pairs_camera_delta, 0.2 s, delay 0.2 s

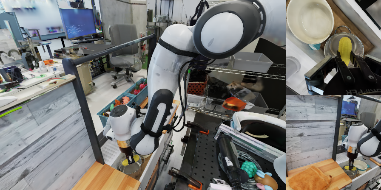R -63 335 722, 8 81 58, 31 54 -79, 30. Camera 644, 0 -86 -52

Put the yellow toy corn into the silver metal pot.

position x=-1 y=+38 z=+21 rotation rx=+1.1 ry=-0.5 rz=+1.8 grip=-30
